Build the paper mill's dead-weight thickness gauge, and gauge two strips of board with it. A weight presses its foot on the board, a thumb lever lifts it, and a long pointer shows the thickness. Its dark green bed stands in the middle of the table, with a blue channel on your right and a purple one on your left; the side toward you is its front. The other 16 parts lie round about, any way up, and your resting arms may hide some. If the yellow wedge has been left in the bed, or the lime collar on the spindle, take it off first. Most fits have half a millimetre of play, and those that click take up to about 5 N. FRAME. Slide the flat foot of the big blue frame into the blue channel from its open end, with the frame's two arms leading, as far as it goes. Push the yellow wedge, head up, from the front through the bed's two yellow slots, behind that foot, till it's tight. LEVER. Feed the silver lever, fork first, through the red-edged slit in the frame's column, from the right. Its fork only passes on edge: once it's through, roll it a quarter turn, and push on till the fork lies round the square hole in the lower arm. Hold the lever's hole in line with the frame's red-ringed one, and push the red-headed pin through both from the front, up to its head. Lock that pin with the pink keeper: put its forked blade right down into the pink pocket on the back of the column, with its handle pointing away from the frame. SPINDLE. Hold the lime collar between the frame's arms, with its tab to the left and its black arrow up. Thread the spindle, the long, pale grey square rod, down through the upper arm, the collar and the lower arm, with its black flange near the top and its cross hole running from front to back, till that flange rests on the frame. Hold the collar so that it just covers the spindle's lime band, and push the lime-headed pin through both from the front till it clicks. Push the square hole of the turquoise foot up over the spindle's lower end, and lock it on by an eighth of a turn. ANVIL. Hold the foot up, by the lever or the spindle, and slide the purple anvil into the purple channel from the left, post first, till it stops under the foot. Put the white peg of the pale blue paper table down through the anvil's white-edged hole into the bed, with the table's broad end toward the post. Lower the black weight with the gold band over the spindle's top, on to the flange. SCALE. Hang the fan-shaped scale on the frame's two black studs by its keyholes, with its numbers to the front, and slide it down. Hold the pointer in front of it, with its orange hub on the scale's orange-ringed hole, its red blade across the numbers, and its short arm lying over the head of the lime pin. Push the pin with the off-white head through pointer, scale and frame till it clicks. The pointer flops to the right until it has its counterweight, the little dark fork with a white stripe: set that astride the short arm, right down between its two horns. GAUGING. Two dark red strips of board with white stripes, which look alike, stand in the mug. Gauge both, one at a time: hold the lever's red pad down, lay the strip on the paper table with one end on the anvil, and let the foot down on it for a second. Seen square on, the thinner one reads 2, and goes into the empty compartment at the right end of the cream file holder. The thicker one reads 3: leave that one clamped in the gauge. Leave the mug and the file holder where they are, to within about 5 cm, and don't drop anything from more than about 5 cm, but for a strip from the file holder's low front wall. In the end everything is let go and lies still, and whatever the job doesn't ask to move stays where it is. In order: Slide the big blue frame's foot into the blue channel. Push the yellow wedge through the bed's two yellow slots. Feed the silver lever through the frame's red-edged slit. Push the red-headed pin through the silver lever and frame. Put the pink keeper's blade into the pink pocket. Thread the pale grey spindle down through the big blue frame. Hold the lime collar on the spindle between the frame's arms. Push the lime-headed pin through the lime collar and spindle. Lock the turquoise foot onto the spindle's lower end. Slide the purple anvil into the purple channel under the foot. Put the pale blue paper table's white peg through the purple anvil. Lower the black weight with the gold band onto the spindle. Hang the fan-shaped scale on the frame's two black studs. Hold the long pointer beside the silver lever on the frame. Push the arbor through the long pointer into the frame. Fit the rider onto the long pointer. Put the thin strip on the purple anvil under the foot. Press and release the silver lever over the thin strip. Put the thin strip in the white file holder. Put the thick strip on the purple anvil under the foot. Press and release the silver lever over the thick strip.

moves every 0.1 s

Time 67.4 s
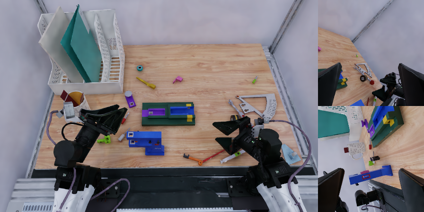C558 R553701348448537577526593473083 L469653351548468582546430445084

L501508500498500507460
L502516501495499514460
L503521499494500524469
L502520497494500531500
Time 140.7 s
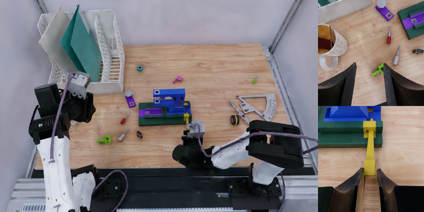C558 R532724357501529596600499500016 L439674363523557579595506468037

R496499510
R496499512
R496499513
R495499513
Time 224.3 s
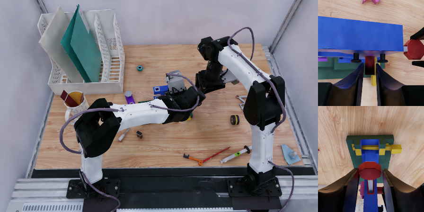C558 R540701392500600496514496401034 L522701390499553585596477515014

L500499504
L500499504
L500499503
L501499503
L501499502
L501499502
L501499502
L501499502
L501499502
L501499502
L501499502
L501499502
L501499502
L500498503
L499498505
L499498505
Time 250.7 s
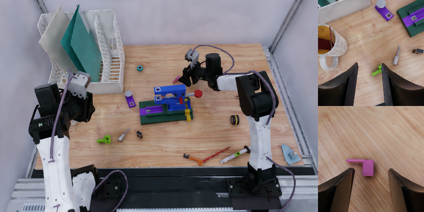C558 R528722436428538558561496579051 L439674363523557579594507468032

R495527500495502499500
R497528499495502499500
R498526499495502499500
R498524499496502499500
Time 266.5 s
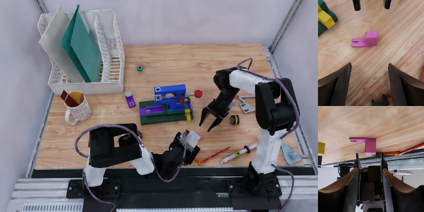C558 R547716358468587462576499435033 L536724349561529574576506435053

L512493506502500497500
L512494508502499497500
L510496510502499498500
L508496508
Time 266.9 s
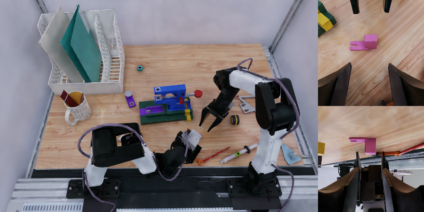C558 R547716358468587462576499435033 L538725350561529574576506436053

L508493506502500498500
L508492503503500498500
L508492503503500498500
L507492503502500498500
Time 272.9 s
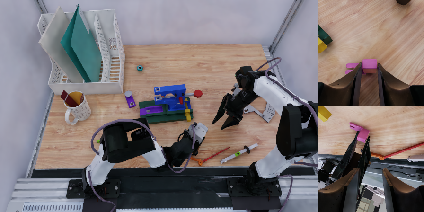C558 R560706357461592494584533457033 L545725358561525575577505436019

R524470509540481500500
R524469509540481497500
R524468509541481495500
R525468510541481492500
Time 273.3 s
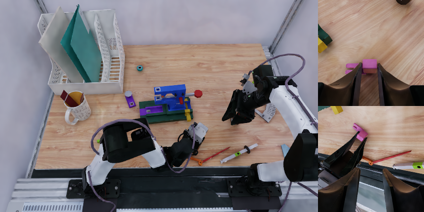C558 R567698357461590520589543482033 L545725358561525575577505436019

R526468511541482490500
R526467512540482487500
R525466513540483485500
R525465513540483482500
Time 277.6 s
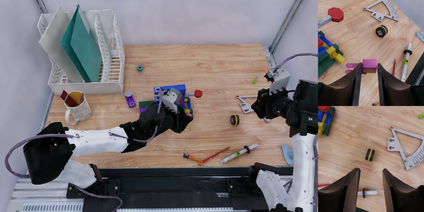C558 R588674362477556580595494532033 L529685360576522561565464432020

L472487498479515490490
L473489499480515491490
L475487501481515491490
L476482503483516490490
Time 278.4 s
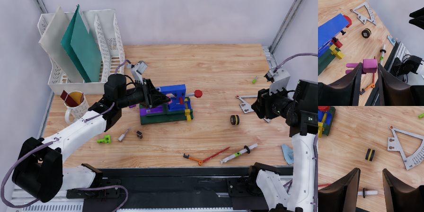C558 R588674362477556580595494532033 L509671372588518544543433440020

L473485524482518489490
L470489529480518489490
L472494536479518488490
L475497539479518488490
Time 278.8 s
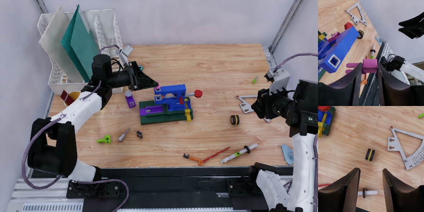C558 R588674362477556580595494532033 L499668386593515533530418451020

L484501534481517489490
L491503530483516490490
L499504522484516491490
L505503520485516491490
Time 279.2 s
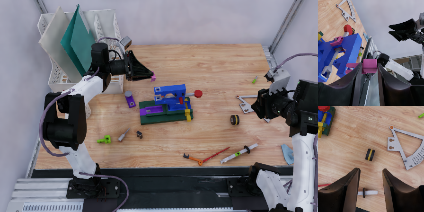C558 R588674362477556580595494532033 L496669397597510520517408464020

L513507518483517492490
L520511517480518492490
L533515511479519494490
L545518505478520495490
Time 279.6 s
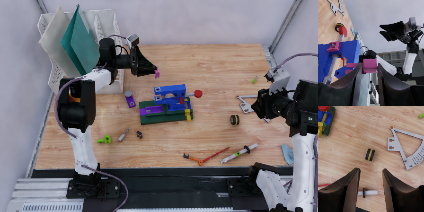C558 R588674362477556580595494532033 L501673405600505507506402481020

L549518496482518497490
L547516492487515498490
L536513490491510499490
L527510492495507499490
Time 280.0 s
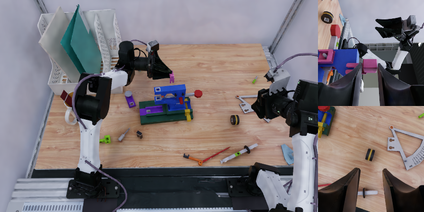C558 R588674362477556580595494532033 L516678403600502492502400495020

L522509494497505500490
L521510495498503500490
L520514496498503500490
L519518495498503500490
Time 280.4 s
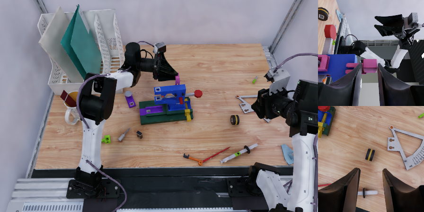C558 R588674362477556580595494532033 L522678400599501487501400496020

L513522499
L508524501
L504518502
L503514502
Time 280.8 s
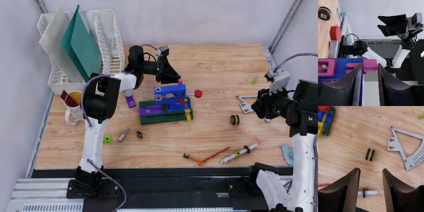C558 R588674362477556580595494532033 L524682400599501486501400497020

L503511501
L502511501
L503511501
L503512501
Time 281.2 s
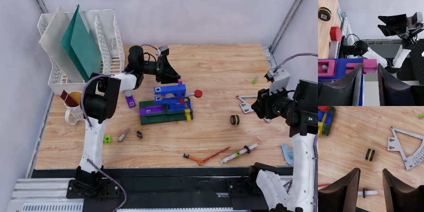C558 R588674362477556580595494532033 L524682400599501486500400496020

L502511501
L502508500
L501503500
hold
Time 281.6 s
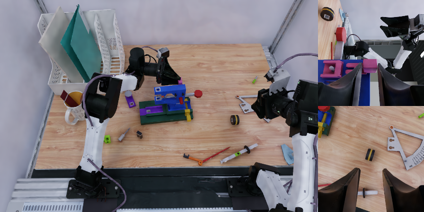C558 R588674362477556580595494531033 L524685400599501486501400498020

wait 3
L500502500499500500490
L500504500498501500490
L500508500
L500511500
L499514499
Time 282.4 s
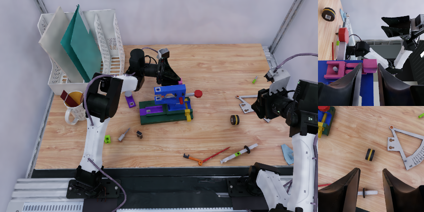C558 R588674362477556580595494531033 L524686401599501486501400498020

L499514499499501500490
L499512498
L499514499
L499517499
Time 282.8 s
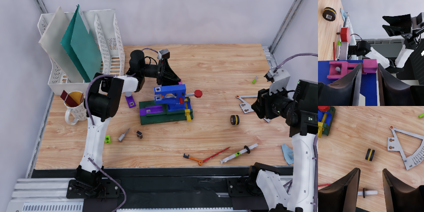C558 R588674362477556580595494531033 L524687400599500485500400497020

L499519500
L499519500497499502490
L499520501497499502490
L499523501496499502490
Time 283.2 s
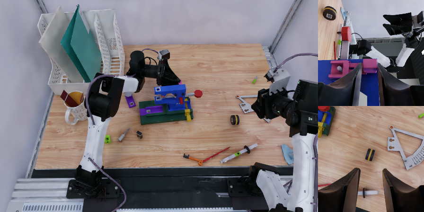C558 R588674362477556580595494531033 L524688400599500484499400496020

L500524501496499502490
L500524501496499502490
L500523501496499502490
L500523501496499503490
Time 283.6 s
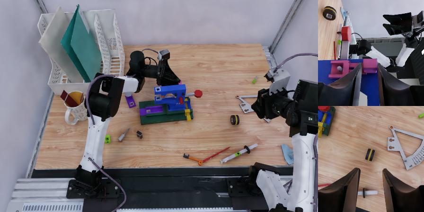C558 R588674362477556580595494531033 L524688400599500484499400496019

L500523501496499503490
L500523501496499503490
L500522501497498502490
L499513501497498501490
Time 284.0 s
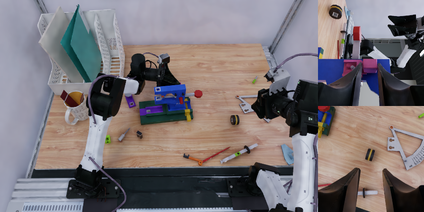C558 R588674362477556580595494531033 L524693400599501484501400500019

hold
hold
hold
hold
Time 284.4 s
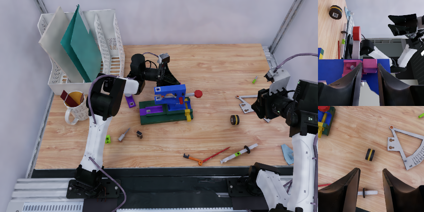C558 R588674362477556580595494531033 L524693400599501484501400498019

hold
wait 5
R502507496494507504500 L500501500499500501490
R504514492488514509500 L500499500500500500490
R507524487480523515500 L500499499500500500514
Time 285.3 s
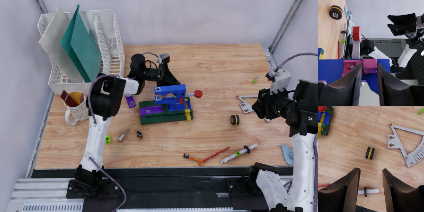C558 R589675361480559579597498526033 L524693400599501484501400498019

R508532482474530519500 L499499499500501500510
R510538480471535521510 L491500501500501500509
R510541477469539521510 L483495502
R511542476470541519508 L472494504
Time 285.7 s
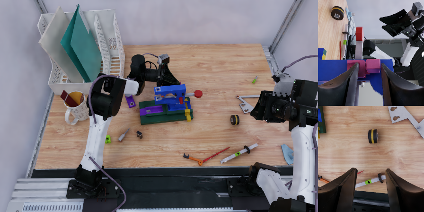C558 R592685356490575565598518494043 L524694400599501485501400498030

R511542476470542517500 L464495504
R511541476471543515500 L461493508500499501500
R511540477472544513500 L461490511500497501500
R511539476473544510500 L464479514503493501500
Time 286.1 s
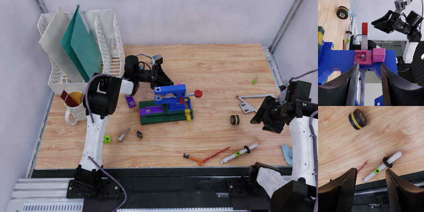C558 R594697351500590544585524453043 L516698403599502489502400500029

R511538476474544507500 L472460516509490500500
R511537476475542505500 L475438515517486501500
R511535477476540503500 L471418518525481502500
R510531479479535501500 L462409518530477505500
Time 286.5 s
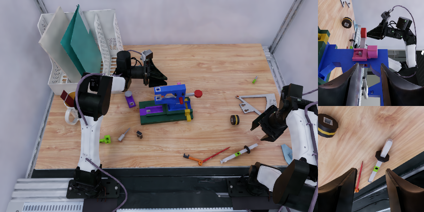C558 R596707346506598520560512421043 L509690409600506504506401491029

R509528480481530499500 L455411517531475507500
R507524484486522498500 L451425509529475511500
R506522487489517498500 L451438502526476513500
R504520490493510498500 L450450494524478516500
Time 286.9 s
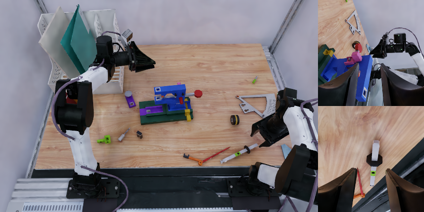C558 R597715342508600504543500410043 L495672414594512531523408468029

R503518492495506499500 L448454489523478518500
R503512494497503498500 L446458481523480521500
R503506495497502498500 L444462475523480523500
R503503496498502498500 L444468467521482526500
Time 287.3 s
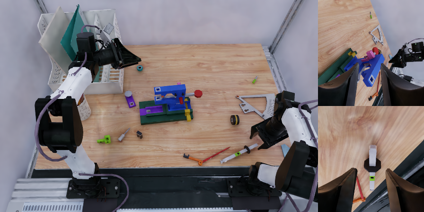C558 R597718342509600503541499409043 L479664411581524553549423459029

R502502496498502499500 L444475462520483528500
R502502495497502499500 L445483456517485530500
R501502495497501499500 L445490451515486531500
R501502494497501499500 L446497445513488533500
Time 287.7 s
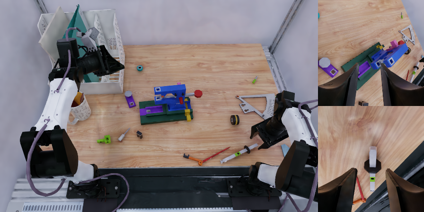C558 R597718342509600502540498408043 L463663399563537569575448460029

R501501495 L447501441511490534500
R500500495 L451506437509492534500
R499500497 L455509435507493533500
R499500497 L461513437505495530500
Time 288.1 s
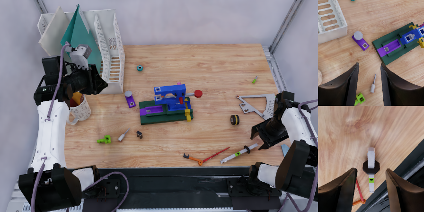C558 R598718341510599501540497408043 L449668382541551576591479464029

R499499497 L466513440504496528500
R499499498 L474511450503497522500
L480509458503497518500
L488504471504498511500
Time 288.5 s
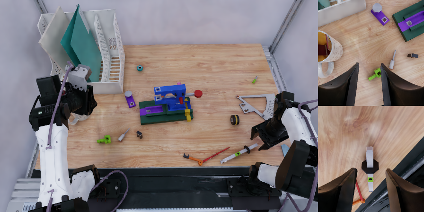C558 R598718341510599500539496408043 L440675367526560576594501467029

L493501481504498506500
L497495490505498502500
L500491496505498500500
L501487498506499498500
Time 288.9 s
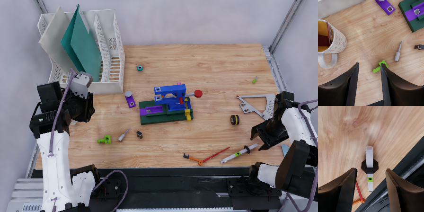C558 R597718340510599500539496408043 L439678363522562575594506467029

L502486499506499498500
L503485499507499497500
L504485499507499497500
L504486500506499497500
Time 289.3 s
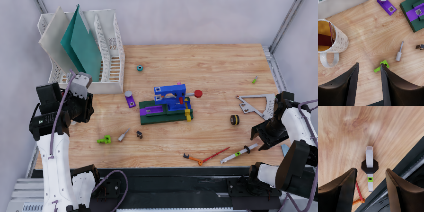C558 R597718340510599500539496408043 L438676362521561577594508468029

L504489501505499496500
L504493503503500496500
L502494504502500497500
L501496504
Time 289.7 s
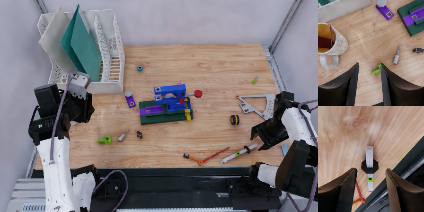C558 R597718340510599500539496408043 L439674362522557579595507468029

L501497503
L500498502
L499498501
L499498501
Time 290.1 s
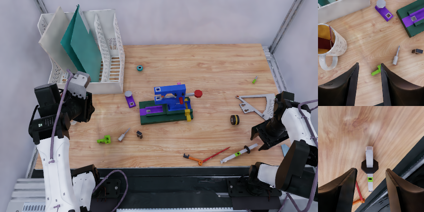C558 R597718340510599500539496408043 L439674363523557579595506469029

L500498500
L500498500
L500497500
L500497500
L500498500
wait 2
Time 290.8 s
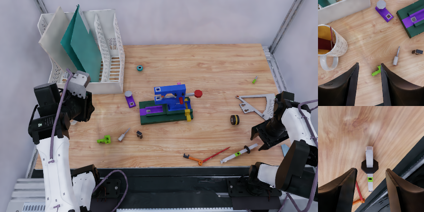C558 R597718340510599500539496408043 L439673363523557579595506469029

hold
R502506504501500499500
R504512506502501499500
R503512506
R503517504
R502520501
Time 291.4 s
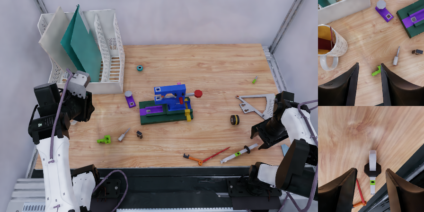C558 R598720342511599502539498408043 L439673363523557579595506469029

R501521499
R501520499
R501518499499500500500
R501517499
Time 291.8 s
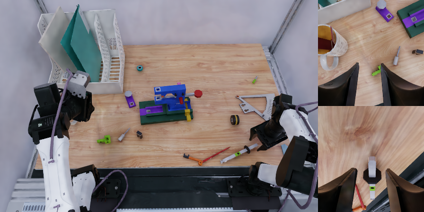C558 R598723342511599502539498408043 L439673363522557579595506469029

R500516497498500500500
R499516495497500500500
R499513495
R500511496
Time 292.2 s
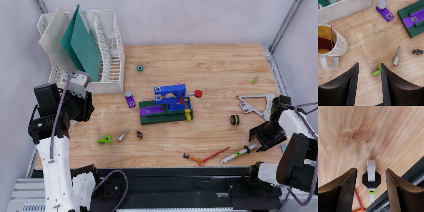C558 R598726342510599501539497408043 L439673363522557579595506469029

R501509496
R501509496
R500509496
R500509496
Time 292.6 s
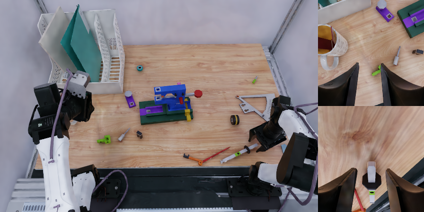C558 R598726341510599501539496408043 L439673363522557579595506469029

R500507496
R501504498
hold
hold
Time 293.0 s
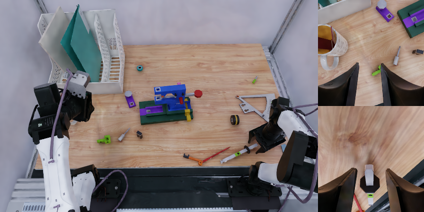C558 R598728341510599499539495408043 L439673363522557579595506469029

hold
hold
hold
R500500499500500501460
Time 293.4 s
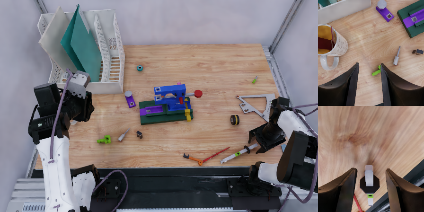C558 R598728341511599499539495408037 L439673363522557579595506469029

R500500499500500501460
R499500500500500501468
R499500500500500501489
R499500500500500500489
R499500500500500500489
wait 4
L500508498498505505500
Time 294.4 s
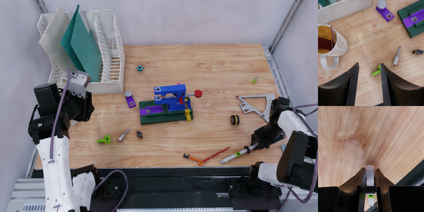C558 R598728341511599499539495408012 L439673363522557579595507469029

L499515496496509510500
L500527493492516516532
L501538491487521519532
L502549490484525520524
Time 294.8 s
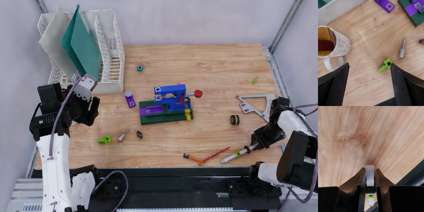C558 R598728341511599499539495408012 L440679362525564573588517455060

L501555488482528521500
L501556487482530520500
L501554486483532520500
L502552486484534518500
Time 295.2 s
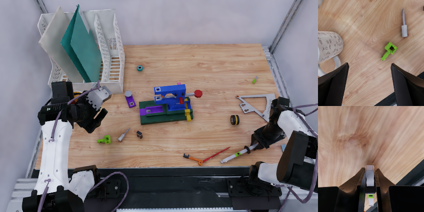C558 R598728341511599499539495408012 L441694359530580552568521430061

L502552485484535517500
L502550485485536514500
L502549485485536512500
L502545485486532509500
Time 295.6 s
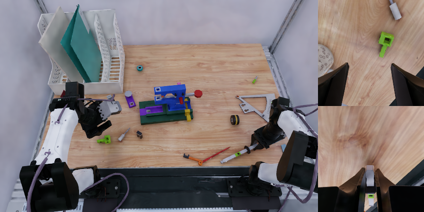C558 R598728341511599499539495408012 L441709356533590529539515409061

L503541485486529508500
L504534487489522505500
L504530490492516503500
L505526489494509501500
